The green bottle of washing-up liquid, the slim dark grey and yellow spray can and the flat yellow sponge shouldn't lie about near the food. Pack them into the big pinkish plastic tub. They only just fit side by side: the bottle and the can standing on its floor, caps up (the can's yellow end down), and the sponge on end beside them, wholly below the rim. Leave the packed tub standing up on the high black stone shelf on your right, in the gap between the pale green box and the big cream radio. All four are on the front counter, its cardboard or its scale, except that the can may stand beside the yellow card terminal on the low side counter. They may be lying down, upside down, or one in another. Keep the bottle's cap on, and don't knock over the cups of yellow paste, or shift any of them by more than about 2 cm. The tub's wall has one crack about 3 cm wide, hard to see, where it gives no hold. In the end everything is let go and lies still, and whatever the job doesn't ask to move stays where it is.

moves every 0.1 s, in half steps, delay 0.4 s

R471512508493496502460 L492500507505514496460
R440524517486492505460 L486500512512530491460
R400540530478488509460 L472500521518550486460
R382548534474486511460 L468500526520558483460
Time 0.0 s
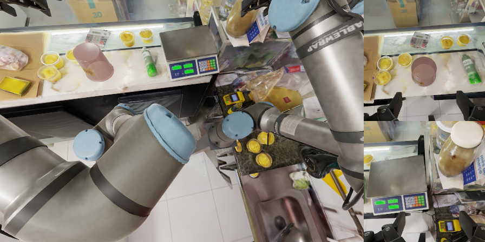C572 R575586386494587548599499514087 L394581360491586551599502514087

R370552537470484513460 L463508530524566481460
R368552539470484513460 L464514528526568479460
R368552539470484513470 L461526528526572479465
R368552539472484511484 L461534528526572479481
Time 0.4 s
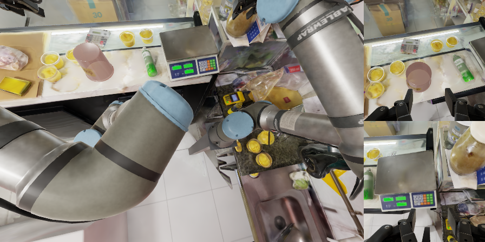C572 R563591390488591539598504519051 L391581362508582557600496492052

R370552537472484511500 L461552528526572479492
R368552539472484511500 L461562526526570479500
R368552536470484513500 L462582527526572479500
R368552533470484513500 L461596526526572479500
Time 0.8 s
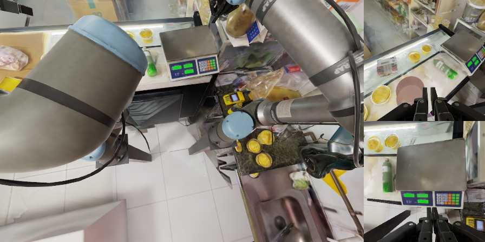C572 R539601397478596520595517527002 L385584368545569557585488448004

R368554523470484513500 L461618526526572479500
R367556521470482513500 L462630524526570479500
R365556514469482512500 L462638524524568478500
R364556511468482513500 L462638524523568480500
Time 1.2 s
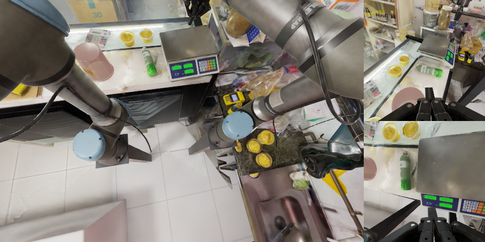C572 R515611403470595499590529532000 L377597373576552539551490415000

R364558501468482513500 L460640523524570481500
R367558498468482513500 L460640523524570481500
R366558489468482513500 L464628521522562481500
R367558488468482513500 L468614519519556482500
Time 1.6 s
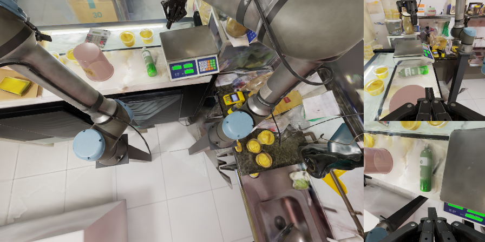C572 R490621407463590477584543534000 L370621377593537507508501400000

R367558481468482513500 L478584513515542486500
R368558479468482513500 L482564511512532491500
R366558475468482513500 L491530506505514496500
R368560476468482513500 L496514502501506498500
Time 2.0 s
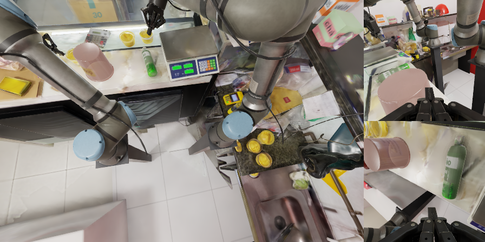C572 R466632406460580455575557533000 L363645381592527472467517407000

R368558476468482513500
R371558476468484513500
R388550479472486511500
R406544482477488510500
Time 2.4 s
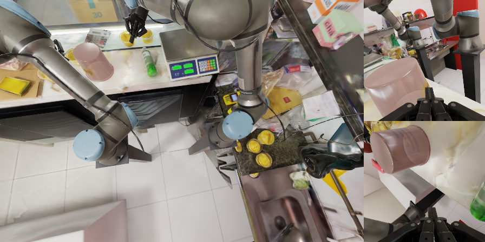C572 R441642402460565435567569528000 L360655383587525458452525416000

R437530488485490506500
R454522491489494504500
R481512496
R491506498
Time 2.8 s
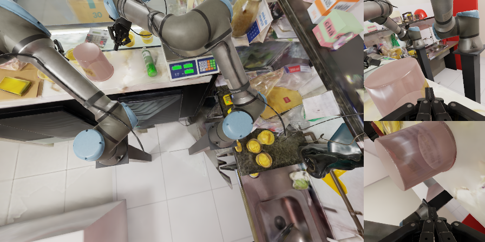C572 R419652398463547420558579520000 L360655383587524458452525416000

hold
hold
hold
R488520496 L515520504
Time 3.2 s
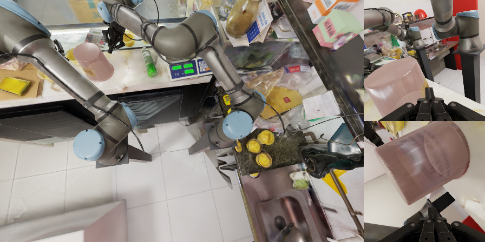C572 R412655397465541416556581517000 L360655383587524458452525416000

R478540493502498501500 L528538509
R470546490 L537544510
R470536490 L534534511
R476522492 L528520509
R478512493 L524508511
R488504496 L514500505
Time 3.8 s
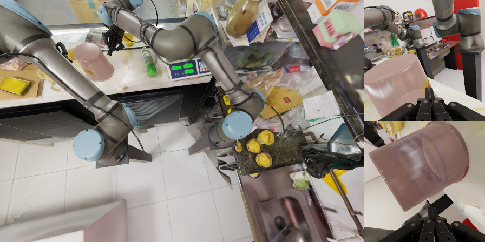C572 R409659396465541416555582517000 L363660383587524458452525416000

R494502498 L506498505
R495502496 L505498504
R495502496 L505498504
R495502496 L506498505
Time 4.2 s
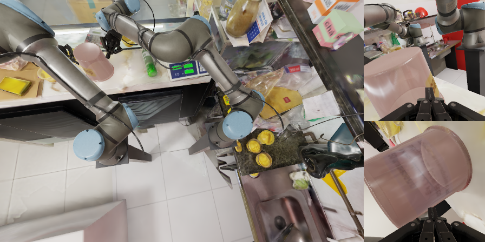C572 R405663395465542416555582518000 L368664385587524458452525416000

R495502496 L506498505
R495502496 L506498505
R495502496 L505498504
R495502496 L505498504
R495502496 L506498505
R495502496 L506498505
R495502496 L506498505
R495500496 L506496505
R495500496 L506496505
R497496498 L506492505
R497492498 L506488505
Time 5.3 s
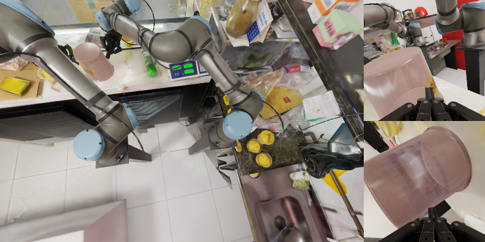C572 R405663395465542416555581518000 L368664384587524458452524416000

R497484498503500500500 L506480505504500498500
R497478498504500501500 L508474506506500499500
R501474498512502504500 L511472508513500502500
R504476498518502506500 L513476510519500504500
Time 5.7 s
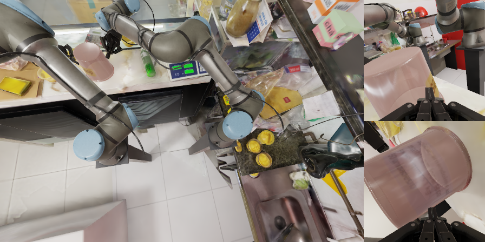C572 R405663395465542416555581518000 L368663384587524458452524416000

R507480500526502509500 L516482512527502508500
R506482502528502509500 L516486512530502507500
R507486500531502508500 L519486514531504508500
R509484502533502510500 L519484514534502508500
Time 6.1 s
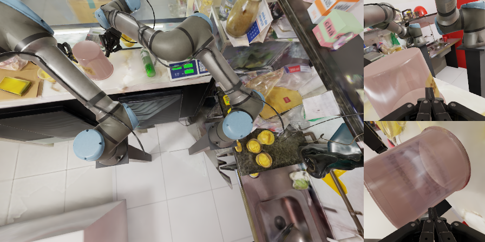C572 R406660396464545418555581521000 L368660385587527459452528417000

R510484500537502510500 L521482516537504510500
R512482501539502512500 L524482515540502510500
R506484499528502509500 L518486513530502507500
R501488498518502506500 L516490509518502503500
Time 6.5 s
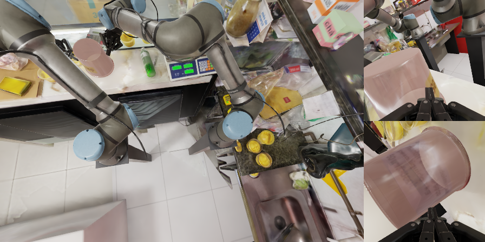C572 R408658397461558429552578535000 L370658386585538463449541424000

R496492495509500504500 L510494507510502503500
R498492496510500503500 L511494506512500501500
R500492497509500504500 L511492508512500501500
R498490496511500506500 L510492507510500500500
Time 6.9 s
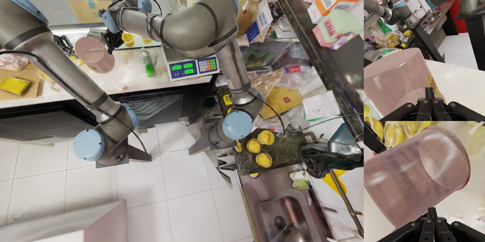C572 R411657398456569443548572550000 L373656388582550471445552435000

R498490496511500506500 L510492507510502503500
R500492497510500503500 L511494506510502503500
R498494496506500502500 L509494504507500500500
R496494495 L508496503
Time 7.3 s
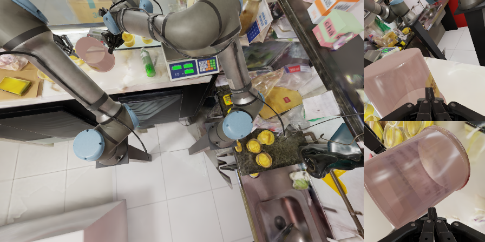C572 R412656398455572447548569554000 L374656389581553474444556439000

R494494495 L508496503
R494494495 L508496503
R494494495 L508496503
R494494495 L506494502
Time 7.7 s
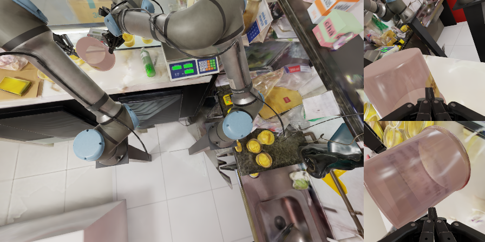C572 R412656398454574451547567557000 L374655389580555476443558442000

R494494495 L506494502
R494494495 L508494503
R494494495 L508496503
R494492495 L508496503
R494494495 L508496503
R494494495 L508494503
R495492496505500504500 L509494504506500502500
R497492498510500503500 L510494507510502503500
R501492498518500506500 L513494510519502504500
R504492498522500507500 L514494511525502504500
R509492502531502508500 L520494513534502505500
R508492503538502509500 L519494514538502506500
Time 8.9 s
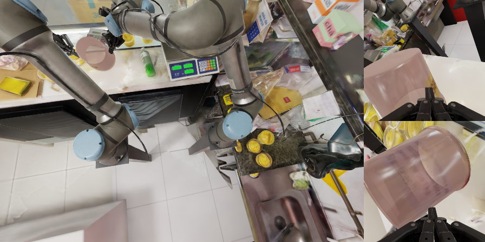C572 R413656399453575453547566558000 L374655389580556477443559443000

R509496504541502508500 L521498516540504507500
R509496504540502510500 L521500516540504507500
R510498503540502510500 L522502517540504507500
R510498503540502510500 L521500516541502506500
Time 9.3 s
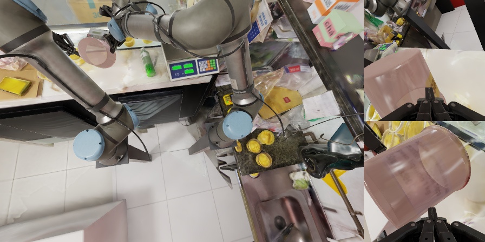C572 R415656400450580466545558568000 L376655391577562486440565454000

R510498503541500508500 L521500516541502506500
R509498504541502508500 L522500514541504506500
R509498504541502508500 L522502514542504507500
R510500503540502507500 L522502514542504507500
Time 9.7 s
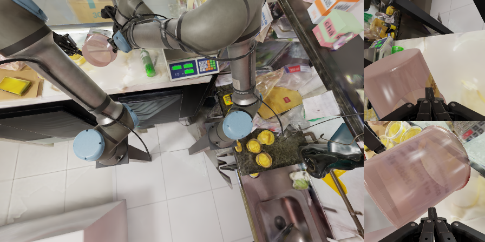C572 R418657402446583488544540580000 L379656394574567501435571473000

R510498503540500507500 L521502516541502506500
R510498503540500510500 L521500516540504507500
R509498504540502510500 L520500513540504507500
R510500503541502508500 L520500513541504506500
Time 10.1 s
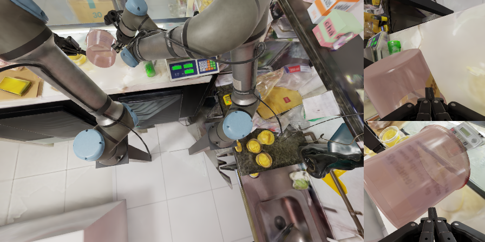C572 R421658403443581511545520587000 L382657396571568518432573493000

R510500503540502507500 L520500513541504506500
R510504503540500507500 L522500514541504506500
R510506503540502507500 L522502514540504507500
R509508502540502507500 L520504513541502506500
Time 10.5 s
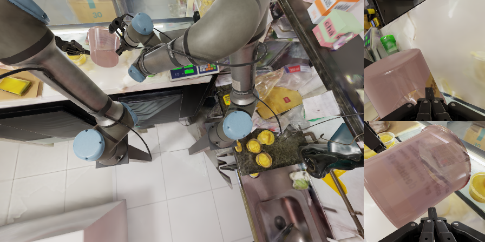C572 R424658405439573532546499589000 L385658399569565533429569513000

R510508500540502507500 L520504513541504506500
R510508503540500507500 L522504511541504506500
R512510501541500506500 L522508511541504506500
R510512503541500506500 L522512511540504503500
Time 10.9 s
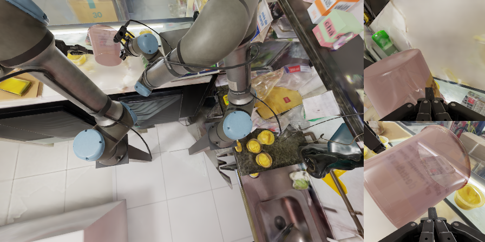C572 R427659407437559551548478585000 L388658401567557548426560532000

R510512500540502503500 L522512511540504503500
R512514501540502503500 L522512511540504503500
R510514500539502504500 L520514510539504504500
R509516502539502504500 L519516512539504504500
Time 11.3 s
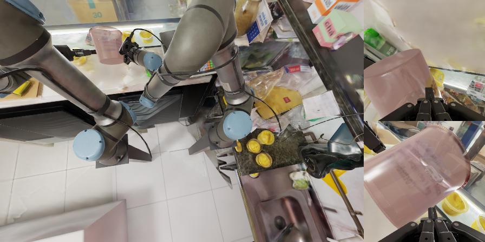C572 R430660409436541565551459576000 L391660403566545560425546547000

R504516488525500504500 L515518496525502504500
R500518477510500500500 L512518481510502500500
R497516468 L509518472
R496516472 L508514476
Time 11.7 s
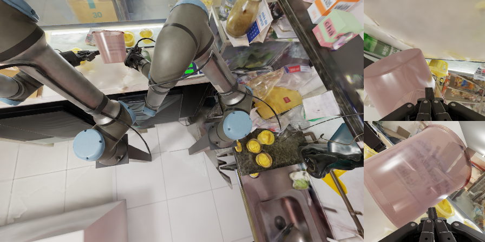C572 R433663410437521575553442561000 L394662405566530569425531559000

R497514470490498500500 L508512476490500500500
R496514469483498500500 L506512475483500500500
R497512468478498499500 L508510473478500499500
R495508474483498500500 L507508478483502500500
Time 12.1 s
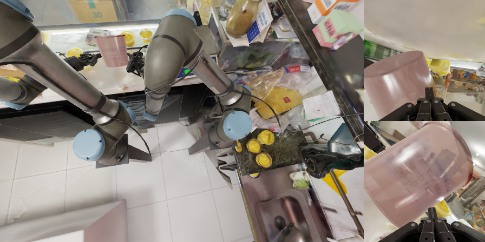C572 R434666407438515577554438556000 L395665403567525570426526562000

R495506476481498498500 L507508480481502498500
R495506476480498500500 L506510482481502498500
R494506475480498500500 L506512482481500498500
R494506478483498500500 L505510484483500500500
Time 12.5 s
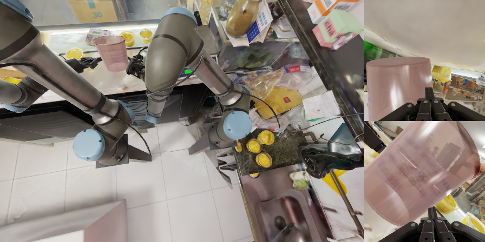C572 R434669402438523575554443562000 L396667398567531568426532559000

R493504482487498500500 L506506489486500499500
R495504484487496500500 L506506489487502498500
R496504485487498500500 L507506490488502499500
R496504485486498499500 L508508489488502499500
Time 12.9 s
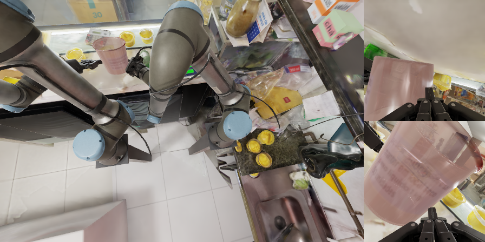C572 R434670399438532572554450568000 L396669395567538564426539555000

R497502488487500500500 L507506490488500499500
R495502486490498500500 L506506492488500499500
R496502489492498501500 L506504492488500499500
R496502489492498501500 L508504493491502498500
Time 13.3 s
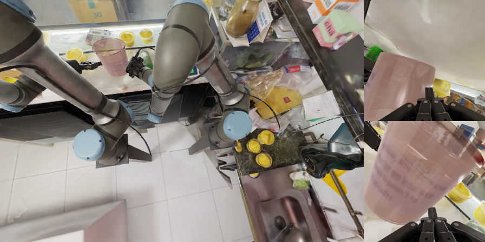C572 R434672397438539568553456573000 L396670393568543560426544551000

R494500491492498501500 L508502493493502500500
R496500492493498500500 L508504496493502500500
R496500492494498501500 L508504496493502500500
R496500492494500501500 L508504496
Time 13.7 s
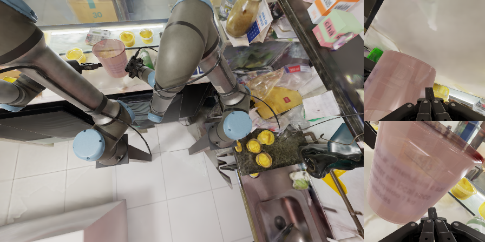C572 R434673395438543566552460575000 L396672392567546557426548548000

R496500492493500502500 L506504495494500498500
R494500491493498500500 L506504495494500498500
R496500489493498500500 L508504493493500500500
R496498492494498501500 L508504493494502501500
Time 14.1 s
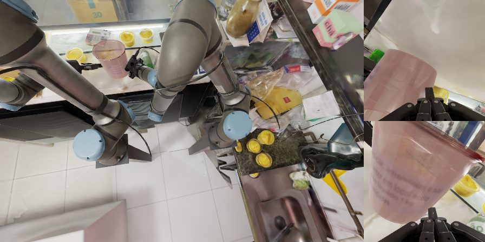C572 R434674394439546564552463577000 L396672391568549555427550546000

R496498492493500502500 L506502495493502500500
R494500491493498502500 L506502495494502498500
R496500492493498500500 L508502496494500498500
R496500492494498501500 L508504496494500498500
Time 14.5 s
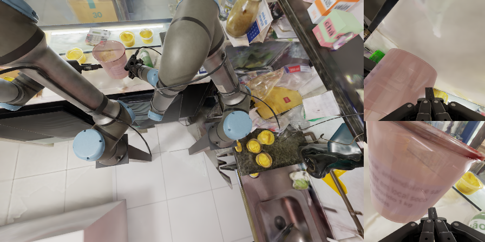C572 R434675393439549562552466578000 L396673390568550554427552544000

R498498493 L507504498
R496498495 L507502498
R496496495 L507500498
R494496495 L506500499
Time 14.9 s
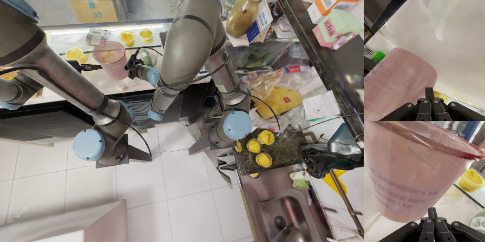C572 R434675393439551560552469580000 L396674389568552552427554542000

R494496495 L506500499
R494496495 L506500499
R494496495 L506500499
R494496495 L506500499
R494496495 L506500499
R494496495 L506500499
R494496495 L506500499
R494496495 L506500499
R494496495 L506500499
R507494498 L493498500
R521492498 L480496497
R534476501 L465478496
R539462504 L460462497
R533456502 L466458499
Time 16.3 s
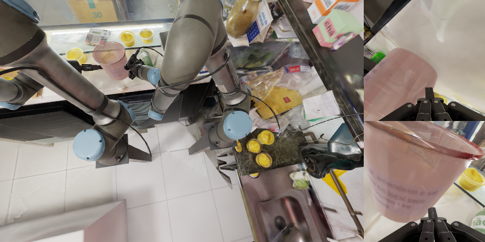C572 R435675392439552560552470580000 L396674389568552551427555541000

R528464503 L473464500
R516480502 L484478501
R507490500 L492488501
hold
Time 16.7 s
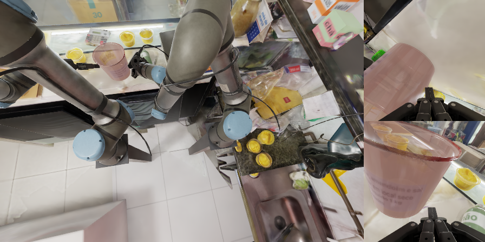C572 R440671392438552559552470580000 L391670388569552551428555541000

hold
hold
hold
hold
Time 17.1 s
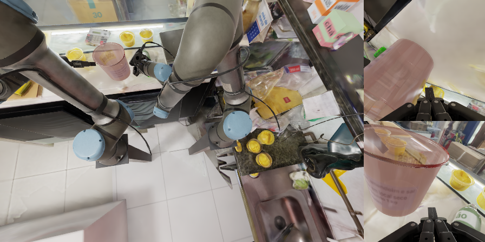C572 R443667392438552559552470580000 L388667388569552551428555541000

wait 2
R500500500500500500540 L469486492496486505540
R500500500500500500540 L435474484493472510540
R500500500500500500540 L394462471489452514540
R500500500500500500540 L375460467488444516540
R500500500500500500540 L360466463487438518540
R500500500500500500540 L359474462486438519540
R502500501500500500539 L357488461486436519536
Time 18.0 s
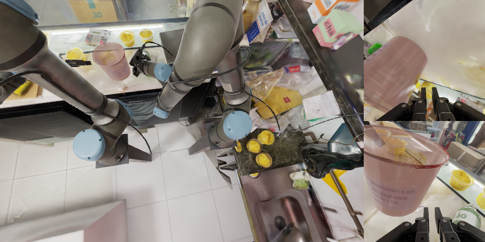C572 R443667392438552559552470580020 L380663386560557557421553531019

R500500500500500500527 L356494459486436519524
R500500500500500500515 L356500459486436519511
L357502458486436519500
L357504458486434519500
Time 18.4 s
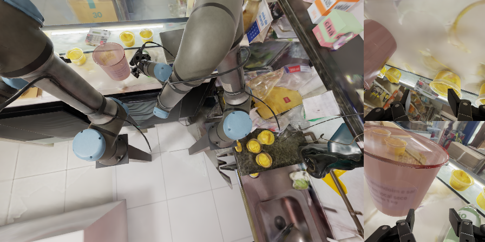C572 R443667392438552559552470580066 L355657380527567569410543494070

L357506458487434518500
L356512459486436519500
L358518459487436520500
L361532459486438519500
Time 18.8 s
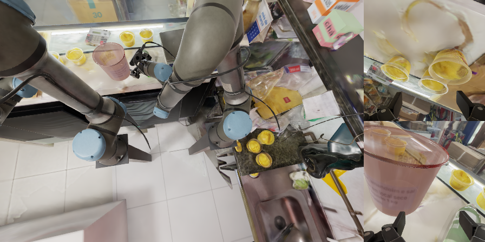C572 R443667392438552559552470580088 L328656372489575566416529454087

L363540460488438519500
L376550465488444516500
L390554467489450514500
L421548476493464510500
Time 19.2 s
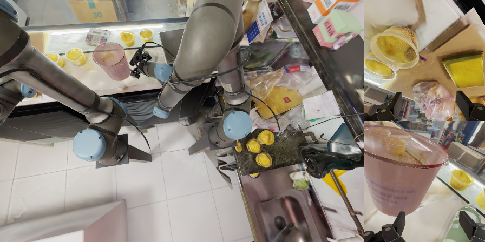C572 R443667392438552559552470580088 L301658364455576547440513421087

L442538481494474508500
L473520492498486503500
L490510497499494502500
L502504501
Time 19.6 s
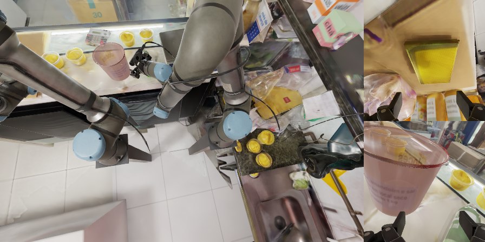C572 R443667392438552559552470580088 L278667358435573522470502405087

L502504501
L503506500
L503504500
L502504501
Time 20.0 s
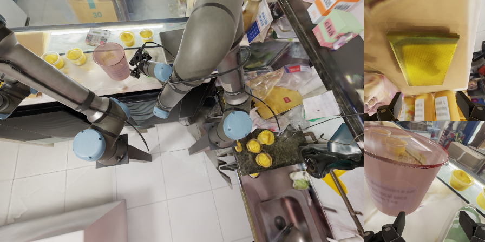C572 R443667392438552559552470580088 L272670356431571515479500402087

hold
hold
hold
hold
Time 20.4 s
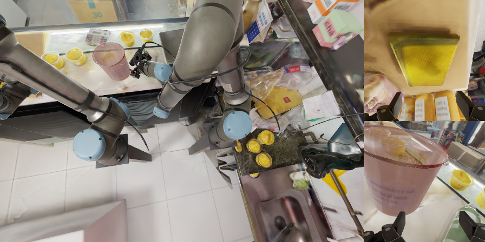C572 R443667392438552559552470580088 L273670356431571515479500402087

L506522505502504501500
L511546508504508505500
L511558506502506504500
L504550498
L500538497
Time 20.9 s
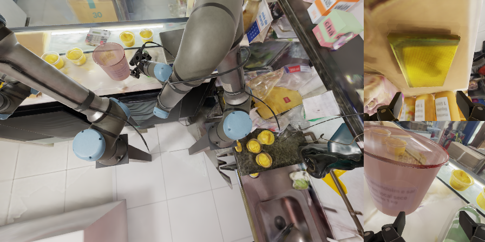C572 R443667392438552559552470580088 L273671356431571515478500402087

L500530500
L500516500
L500506500
hold
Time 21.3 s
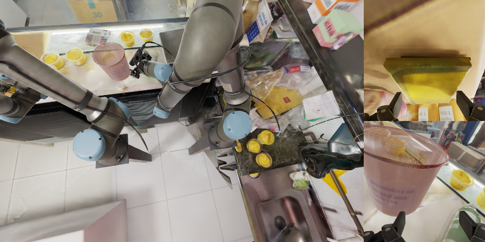C572 R443667392438552559552470580088 L274679357430569518475500403087

hold
L500500500500500500460
L500500500500500500460
L500500500500500500460
